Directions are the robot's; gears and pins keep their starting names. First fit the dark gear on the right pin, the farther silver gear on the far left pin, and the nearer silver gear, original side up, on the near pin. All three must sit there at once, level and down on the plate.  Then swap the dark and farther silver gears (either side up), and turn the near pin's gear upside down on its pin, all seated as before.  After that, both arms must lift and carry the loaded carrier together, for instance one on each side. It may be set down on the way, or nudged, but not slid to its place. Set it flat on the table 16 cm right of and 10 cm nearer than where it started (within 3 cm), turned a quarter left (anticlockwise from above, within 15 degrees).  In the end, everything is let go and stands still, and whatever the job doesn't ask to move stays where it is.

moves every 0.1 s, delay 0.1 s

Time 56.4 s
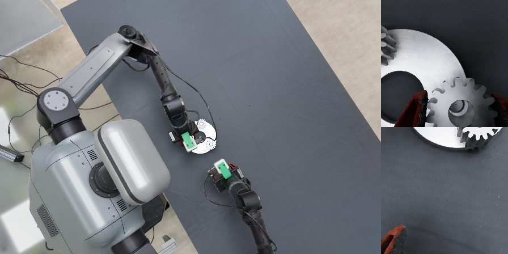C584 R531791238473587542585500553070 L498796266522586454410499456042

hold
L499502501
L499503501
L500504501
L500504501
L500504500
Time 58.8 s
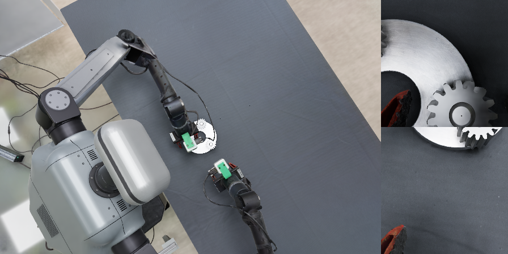C584 R531791238473587542585500553070 L499803266523585453410500457066

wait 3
L499495501
L499489500
L500485500
L502483502
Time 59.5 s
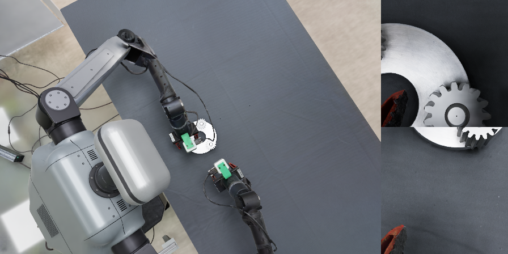C584 R531791238473587542585500553070 L499801265523585453410500457069

L502483502
L501483502
L500484502
L501490503
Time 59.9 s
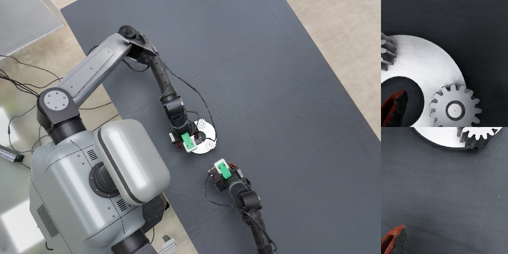C584 R531791238473587542585500553070 L499795265523585453410500457069

L501496503
L500499502
L499499502
L500499502
L500500502
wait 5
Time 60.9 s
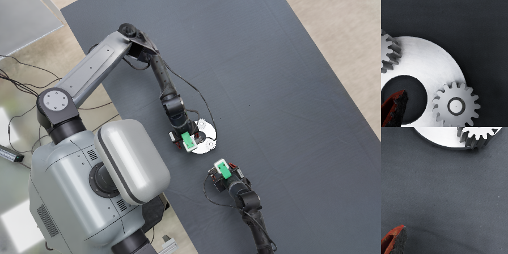C584 R531791238473587542585500553070 L499793265523585453410500457069

L501501503501501501500
L506503511502503501500
L512505520503506501500
L518506529503507501500
L523503534502506501500
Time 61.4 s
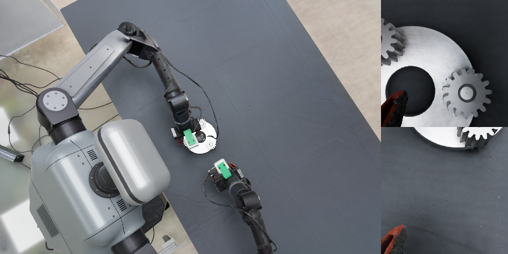C584 R531791238473587542585500553070 L501795270517587454407499464069

L524500536500505500500
L524497534499505499500
L520497528499503499500
L514497518
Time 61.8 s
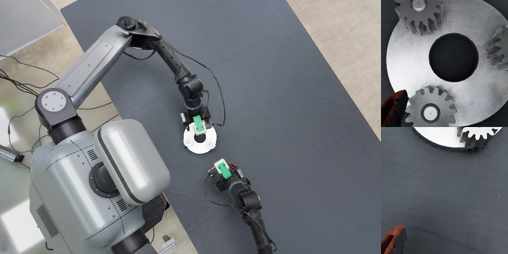C584 R531791238473587542585500553070 L509795283512587452404499473069

L506498507
L502499501
hold
hold
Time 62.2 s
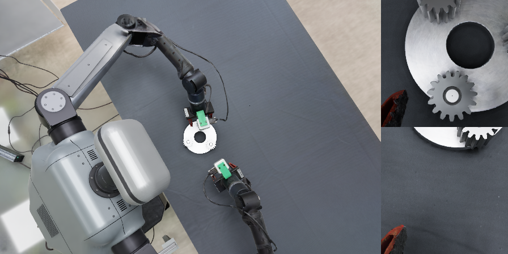C584 R531791238473587542585500553070 L511794286512587452404499473069

hold
L502506499500499499494
L502512499500497499494
L502515498500496499500
L500518496500495500500
L500517496500495500500
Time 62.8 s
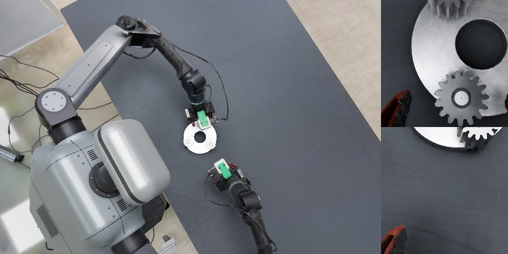C584 R531791238473587542585500553070 L513798286516587453405501469064

L500516495499496500500
L500513495
L499507496500499501493
L500503496500500501493
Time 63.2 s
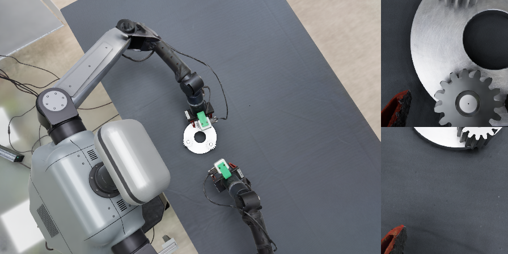C584 R531791238473587542585500553070 L513803286519587454407501464062

L500501496
L500501497
L500500497
L500500497
L499501497500501500492
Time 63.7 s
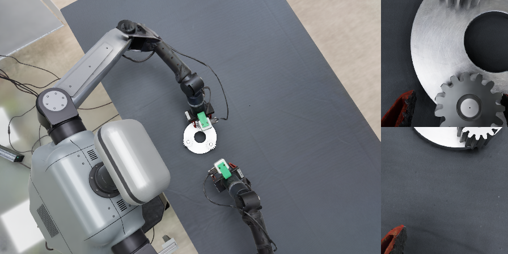C584 R531791238473587542585500553070 L513803286519587454407501463057

L499501498500500500492
hold
hold
hold
